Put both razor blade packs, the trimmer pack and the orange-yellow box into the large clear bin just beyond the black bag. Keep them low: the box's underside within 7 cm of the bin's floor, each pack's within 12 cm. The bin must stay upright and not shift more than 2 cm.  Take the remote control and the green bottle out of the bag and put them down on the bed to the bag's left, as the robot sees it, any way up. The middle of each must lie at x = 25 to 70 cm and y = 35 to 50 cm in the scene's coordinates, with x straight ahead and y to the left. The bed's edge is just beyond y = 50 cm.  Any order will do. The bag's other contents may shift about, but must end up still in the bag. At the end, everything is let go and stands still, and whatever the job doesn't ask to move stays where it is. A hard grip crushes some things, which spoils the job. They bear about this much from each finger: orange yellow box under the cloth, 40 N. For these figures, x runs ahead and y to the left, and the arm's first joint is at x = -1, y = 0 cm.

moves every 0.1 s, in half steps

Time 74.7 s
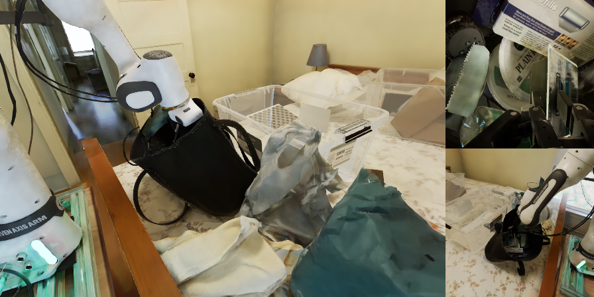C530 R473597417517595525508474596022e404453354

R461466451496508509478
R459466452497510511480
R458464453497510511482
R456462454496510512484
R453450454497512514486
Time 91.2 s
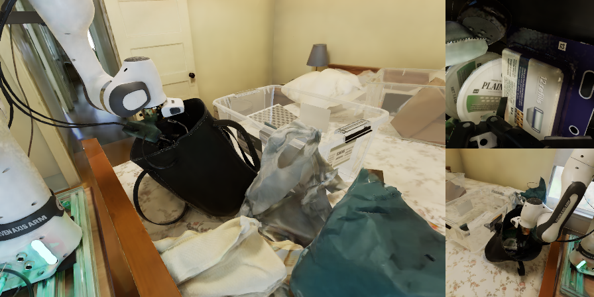C530 R451603421511598518415500553087e403453354

R528472481493500497493
R525476483491500494485
R522480482489502490490
R522488482488504488483
R523494484488506488490
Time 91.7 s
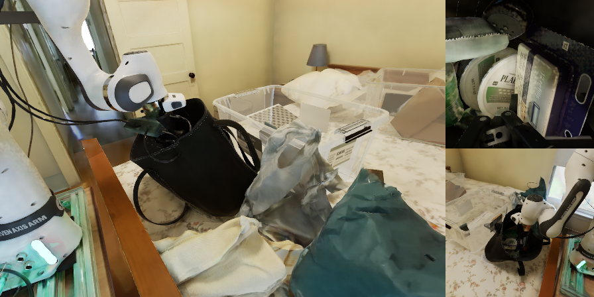C530 R455600418516598514415507552064e401452351

R524502485488506488483
R526506489490508487491
R525510492491508489488
R524512497492506491495
R522514501491506494495
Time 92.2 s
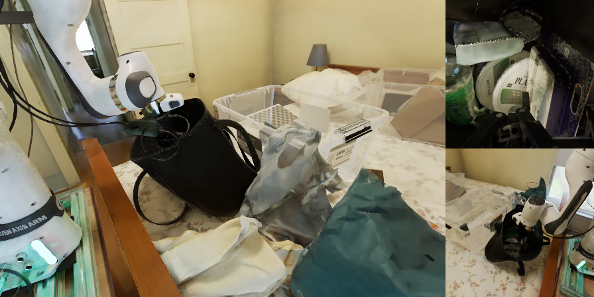C530 R458600415523597510417515553045e402452350

R519514505492504495500
R516514507495504499460
R514514508496504500460
R513514506496504500460
R513514506497504499468
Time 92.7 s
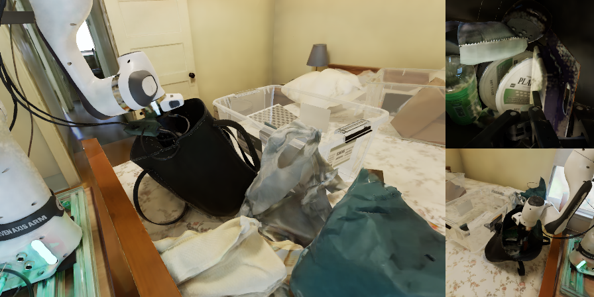C530 R458600414525597508417516554023e402452350

R511514507497504499477
R510512508497502499478
R509512506497502499478
R509510506
R509510506
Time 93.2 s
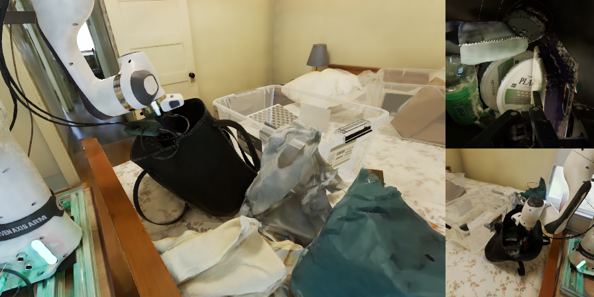C530 R459600415525596507418518554023e403452351

R509510506
R509510506
R508498505
R505484504
R495456491498504501490
R484428482498508501490
R470406467500514500490
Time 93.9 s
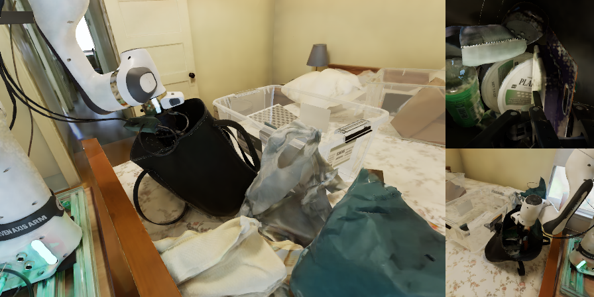C530 R458598414523597505419517557023e399451348

R460392454502516496490
R454390448504518495490
R451396446506518494490
R451404450506520494490
R453412454505520497490
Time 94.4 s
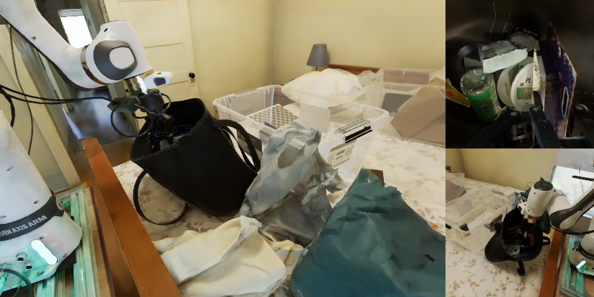C530 R452581409525597503428516567022e381449332

R457418460507522496490
R459420467507522496490
R459418471509524495490
R459416476509524495490
R460410477510526494490
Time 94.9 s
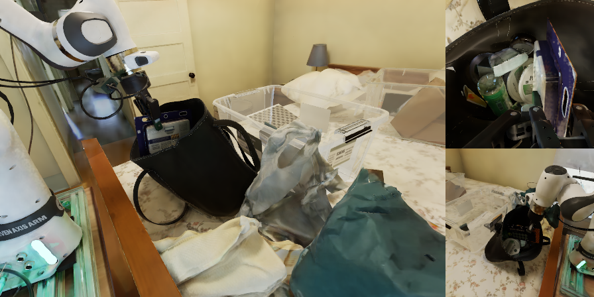C530 R446566405526597503438514577022e368454317

R461406479510526494490
R469420484509522495490
R477434488509516495490
R486460492505512497490
R490478495502508499490
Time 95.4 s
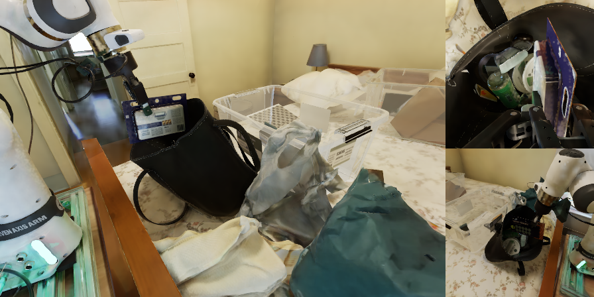C530 R442554403529596505447511584022e359460306

R492490495
R495496499
R495496499
R495496499
R497496499
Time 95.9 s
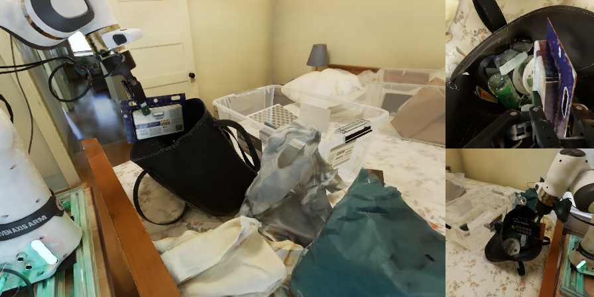C530 R441554403528596505448511585022e358460306

R501494497
R505494497
R505496497
R503498498
hold
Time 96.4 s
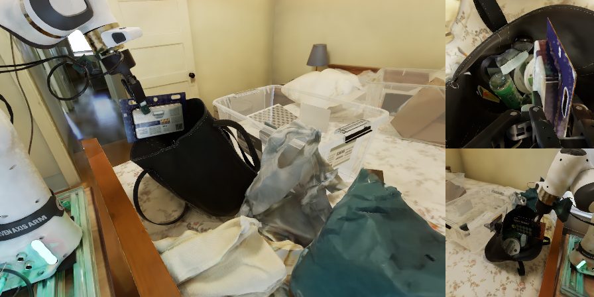C530 R442553403529596504449512585022e357461306

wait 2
R498490501502504499490
R497480499501508497490
R494448501501524495490
R489422502503540493490
R492392507505554490490
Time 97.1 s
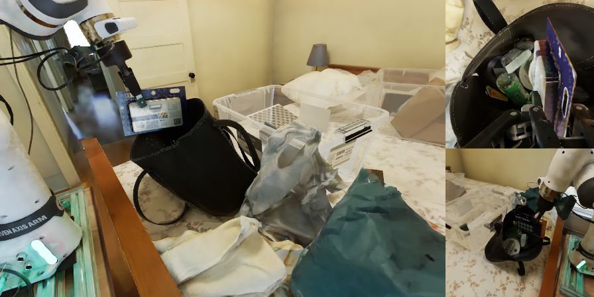C530 R440546403531595501461512591022e354462306

R497374511506564487490
R517376516508566486490
R532384522511564487490
R561408531513560487490
R584426538514558492490
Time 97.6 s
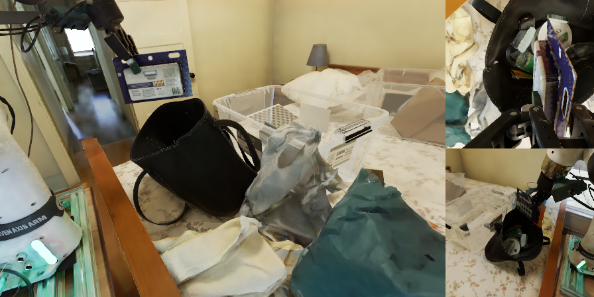C530 R444523406540592494499507600022e348463313

R616450549516556495490
R642466556515554498490
R665484563516550500490
R679498571517546501490
R685514577518542503490
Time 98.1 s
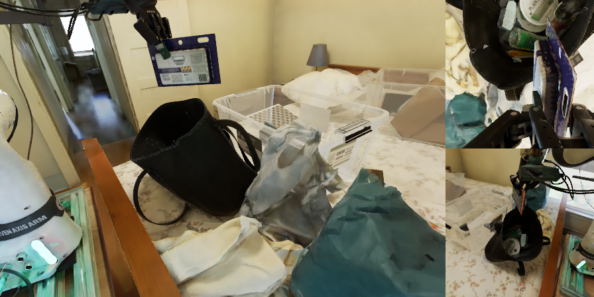C530 R467517413538592491532496595022e360454330

R685524577518538503490
R685538577517534501490
R685546577514532501490
R681560577514530501490
R678568577513530502490
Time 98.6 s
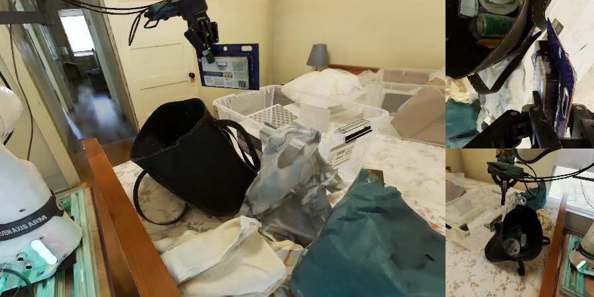C530 R497523422534593491552489585022e388450344

R675582576512526500490
R672592575511524498490
R665608575509520499490
R658618575509518499490
R650630573508516498490
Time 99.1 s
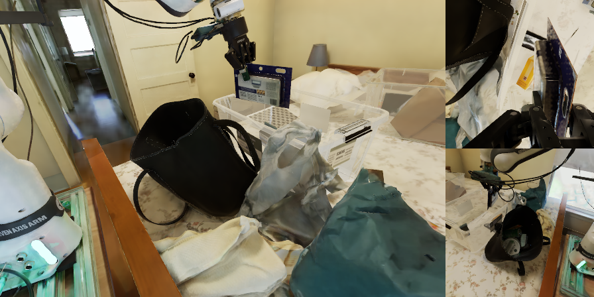C530 R524540431531595491564486575022e418457353

R645638573505514497490
R634648573504512495490
R626654576501510495490
R616660575501508495490
R611662575500506493490
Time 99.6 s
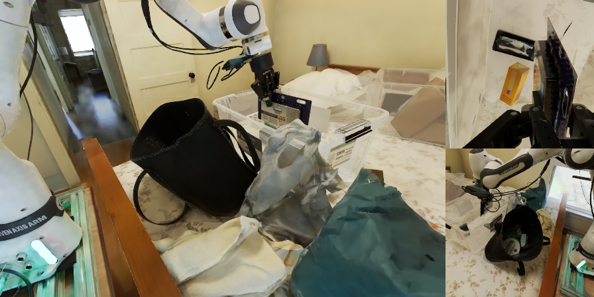C530 R544566438529595490570486570022e440475363

R603662573502504492490
R598662572501502490490
R587652569501502490490
R577642568503500489490
R566624563503500489490
